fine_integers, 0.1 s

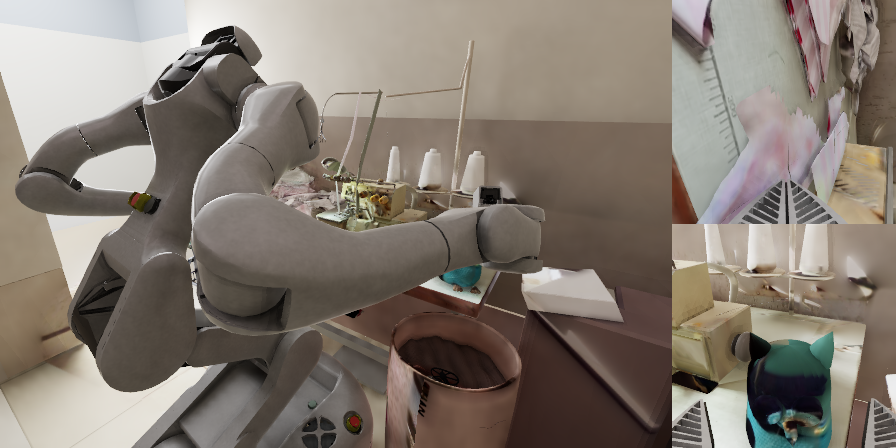R 336 -409 145, 81 41 -41, 45 -89 0, 119. L 341 190 18, 86 -22 -45, 44 -11 89, 0. Camera -385 -627 443, 72 61 -34, 65 -76 0
33597,-40907,14527,-23768,-5729,-15407,11891,34077,19022,1786,16896,13150,8058,0

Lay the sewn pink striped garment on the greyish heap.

33597,-40905,14524,-23767,-5725,-15417,12000,30494,18821,1112,17125,13229,7929,0
